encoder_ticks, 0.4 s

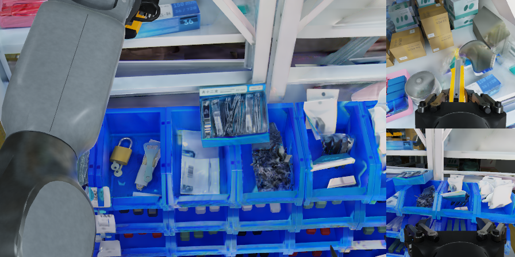R joints -81 64 25 119 23 -21 10, 531 -224 84, 95 12 -27, 13 -99 3, 89. L joints -40 -91 117 -14 -129 41 11, 896 113 277, 71 -12 -69, -29 -95 -13, 30. Camera 138 56 968, 58 -2 -81, -4 -100 0
1130,2776,2337,3401,2313,1811,2165,89,1597,1009,3376,1890,576,2520,2174,30

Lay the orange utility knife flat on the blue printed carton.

1130,2776,2337,3401,2313,1811,2165,89,1623,1006,3343,1919,623,2522,2181,0
